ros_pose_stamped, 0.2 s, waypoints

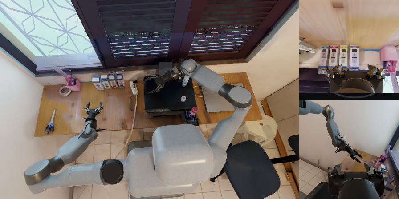R 486 44 335, -25 91 -34, 91 34 24, 75. L 499 435 134, 94 -1 -34, 0 100 -2, 89. Camera 4 51 1284, 39 -3 -92, -8 -100 0
right_pose: {position: {x: 0.4858, y: 0.0440, z: 0.3349}, orientation: {x: -0.411, y: -0.709, z: -0.403, w: 0.407}}
right_gripper: {position: 0.0752}
left_pose: {position: {x: 0.4988, y: 0.4350, z: 0.1344}, orientation: {x: -0.006, y: 0.820, z: -0.011, w: 0.572}}
left_gripper: {position: 0.0886}

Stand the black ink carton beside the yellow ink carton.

finished: true
